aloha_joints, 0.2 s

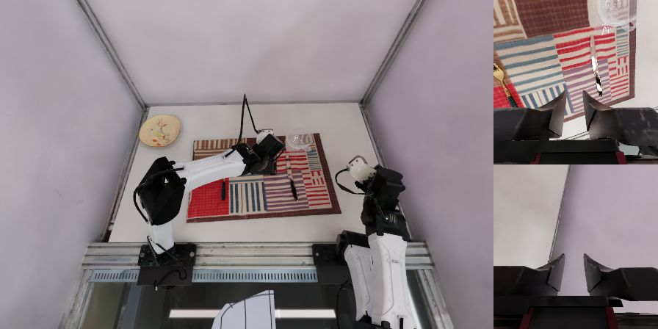R joints -13 28 28 -30 20 -65, 190 -438 195, 73 -51 -47, 22 -47 85, 38. L joints -55 111 83 -30 -17 -43, 295 -56 114, 55 -26 -80, -16 -97 20, 31. Camera -123 2 860, 51 3 -86, 0 -100 -3
[-0.953, 1.929, 1.457, -0.530, -0.299, -0.748, 0.36, -0.224, 0.488, 0.481, -0.515, 0.343, -1.130, 0.45]

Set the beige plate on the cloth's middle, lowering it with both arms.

[-0.851, 1.814, 1.267, -0.487, -0.377, -0.327, 0.37, -0.224, 0.488, 0.481, -0.515, 0.343, -1.130, 0.44]
